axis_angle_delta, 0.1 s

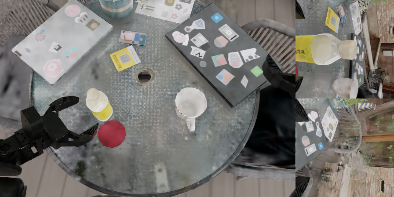R 475 -332 231, 93 26 -28, 26 -96 -1, 94. L 361 160 80, 60 -70 -38, -76 -65 0, 94. Camera 149 -4 739, 36 0 -93, 1 -100 0

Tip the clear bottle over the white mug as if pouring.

left position: 2.0 -2.7 -1.3; rotation: 0.08 -0.54 -0.84 0.6; gripper: 8.1
